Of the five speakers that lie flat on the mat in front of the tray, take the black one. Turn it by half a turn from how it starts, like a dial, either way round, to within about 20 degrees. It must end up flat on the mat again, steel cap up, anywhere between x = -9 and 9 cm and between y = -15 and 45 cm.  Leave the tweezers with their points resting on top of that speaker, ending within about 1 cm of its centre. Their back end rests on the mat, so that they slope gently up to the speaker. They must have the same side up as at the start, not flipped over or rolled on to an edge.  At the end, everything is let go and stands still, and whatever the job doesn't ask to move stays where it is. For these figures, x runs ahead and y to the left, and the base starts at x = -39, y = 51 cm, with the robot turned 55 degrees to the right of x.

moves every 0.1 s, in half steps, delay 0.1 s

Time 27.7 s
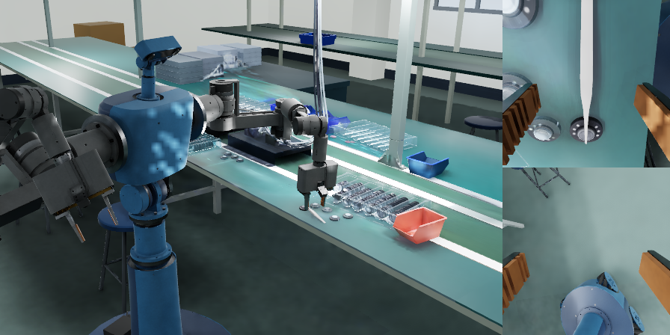C521 R419638506543587476413533464068 L552701683497600508411501455059 E500547

L500472500
L502472499
L500482500
L500494500
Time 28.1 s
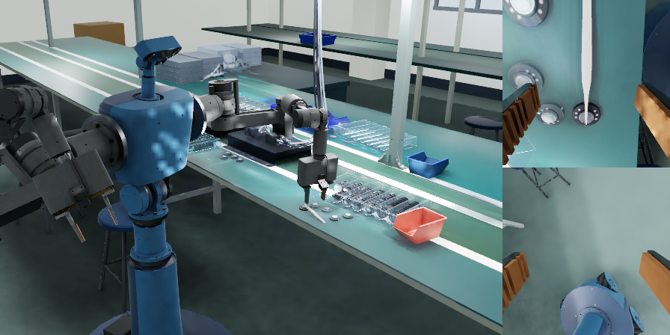C521 R419638506543587476413533464068 L553696683497600508411501455059 E500547

hold
hold
hold
hold
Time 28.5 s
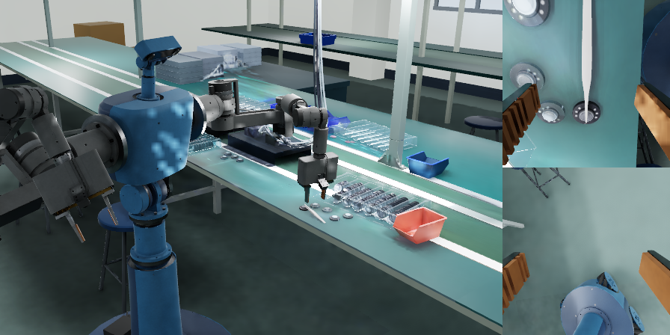C521 R419638506543587476413533464068 L553696683497600508411501455059 E500547

hold
hold
hold
hold
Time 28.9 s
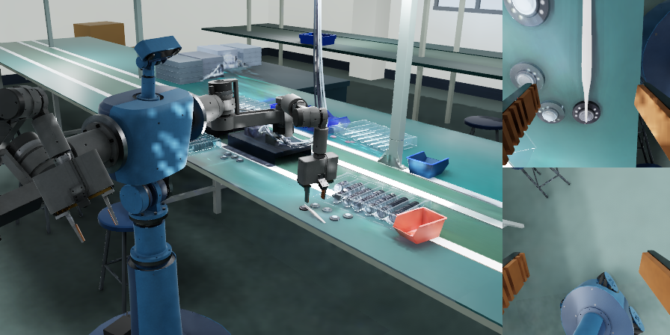C521 R419638506543587476413533464068 L553696683497600508411501455059 E500547

hold
hold
hold
hold
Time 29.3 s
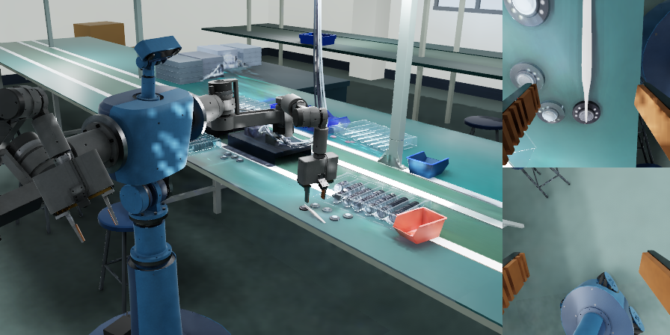C521 R419638506543587476413533464068 L553696683497600508411501455059 E500547

done
